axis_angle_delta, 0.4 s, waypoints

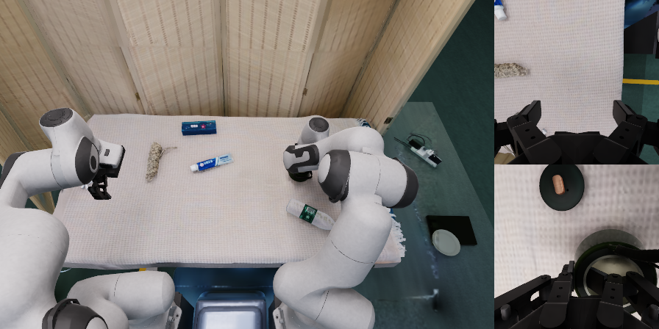R 610 -299 56, 18 2 -98, -98 1 -18, 9. L 332 371 325, 3 0 -100, -100 2 -3, 85. Camera -123 -46 1156, 54 -1 -84, 1 -100 2

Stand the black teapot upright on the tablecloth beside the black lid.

right position: 0.6 -0.2 -1.0; rotation: -0.56 -0.79 0.25 2.0; gripper: 0.0
left position: 0.0 0.0 0.0; rotation: 0.63 0.32 0.71 0.3
